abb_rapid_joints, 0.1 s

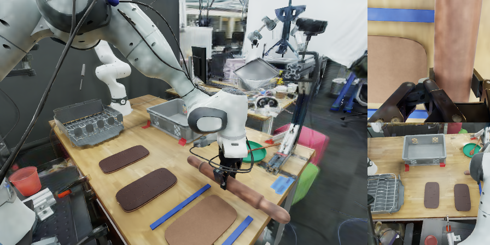R joints 4 50 -23 -100 30 144 47, 621 -199 59, 0 -1 -100, 99 11 0, 50. Camera 219 -526 546, 51 75 -43, 81 -58 -5
MoveAbsJ [4.0,49.5,-22.7,-99.7,29.6,143.8,47.3], vmax, fine, tool0;
g_MoveTo 49.5;

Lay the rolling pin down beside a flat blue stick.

MoveAbsJ [4.2,54.5,-22.1,-91.9,29.1,140.7,49.7], vmax, fine, tool0;
g_MoveTo 10.1;
